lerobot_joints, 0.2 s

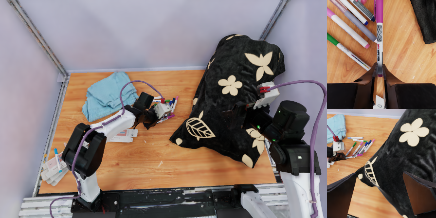R joints 1 51 68 -41 -18 0, 274 -251 333, 86 32 -39, 29 -95 -13, 88. L joints -31 111 73 -21 17 31, 360 53 45, 25 -50 -83, -91 -42 -2, 10. Camera -34 21 902, 49 -2 -87, -2 -100 1
{"right_j1.pos": 0.5, "right_j2.pos": 51.4, "right_j3.pos": 68.4, "right_j4.pos": -40.5, "right_j5.pos": -17.6, "right_j6.pos": 0.0, "right_grip.pos": 100, "left_j1.pos": -30.5, "left_j2.pos": 111.0, "left_j3.pos": 72.7, "left_j4.pos": -21.2, "left_j5.pos": 17.1, "left_j6.pos": 30.7, "left_grip.pos": 11}

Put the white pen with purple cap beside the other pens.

{"right_j1.pos": 0.5, "right_j2.pos": 51.4, "right_j3.pos": 68.4, "right_j4.pos": -40.5, "right_j5.pos": -17.6, "right_j6.pos": 0.0, "right_grip.pos": 100, "left_j1.pos": -30.8, "left_j2.pos": 112.5, "left_j3.pos": 70.9, "left_j4.pos": -19.5, "left_j5.pos": 19.3, "left_j6.pos": 31.5, "left_grip.pos": 0}
